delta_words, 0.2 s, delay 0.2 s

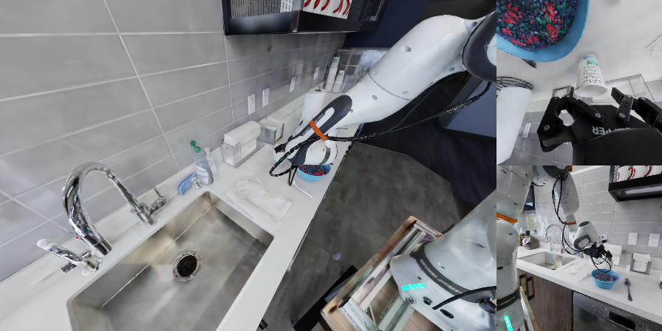R 176 477 679, -27 76 60, -91 -1 -41, 88. Camera 596, -2 65 76, 100 3 0

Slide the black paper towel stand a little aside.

R right 49 up 69 away 21 tipnear 3 cw 6 tipleft 4
